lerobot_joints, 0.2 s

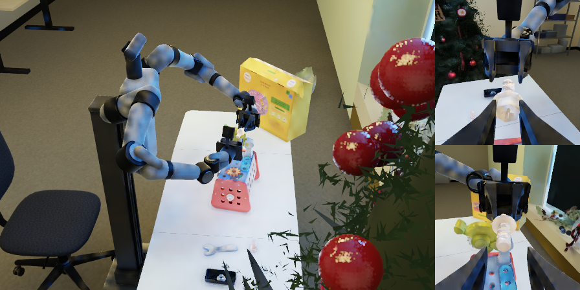R joints -28 75 -54 -122 51 -28 -34, 390 -49 355, 25 97 -1, 97 -25 3, 38. L joints -38 52 -52 -98 56 -17 -72, 405 26 358, -23 -97 -3, -97 23 1, 22. Camera 500 -1527 1342, -10 82 -56, 99 12 0
{"right_j1.pos": -27.6, "right_j2.pos": 75.4, "right_j3.pos": -54.3, "right_j4.pos": -121.8, "right_j5.pos": 51.4, "right_j6.pos": -27.8, "right_j7.pos": -34.1, "right_grip.pos": 42, "left_j1.pos": -38.4, "left_j2.pos": 52.3, "left_j3.pos": -51.9, "left_j4.pos": -97.7, "left_j5.pos": 56.2, "left_j6.pos": -17.3, "left_j7.pos": -71.7, "left_grip.pos": 24}

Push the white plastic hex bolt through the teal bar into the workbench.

{"right_j1.pos": -28.2, "right_j2.pos": 79.1, "right_j3.pos": -53.9, "right_j4.pos": -120.5, "right_j5.pos": 52.0, "right_j6.pos": -27.5, "right_j7.pos": -37.6, "right_grip.pos": 44, "left_j1.pos": -45.1, "left_j2.pos": 58.0, "left_j3.pos": -51.9, "left_j4.pos": -102.9, "left_j5.pos": 56.2, "left_j6.pos": -12.3, "left_j7.pos": -69.3, "left_grip.pos": 0}
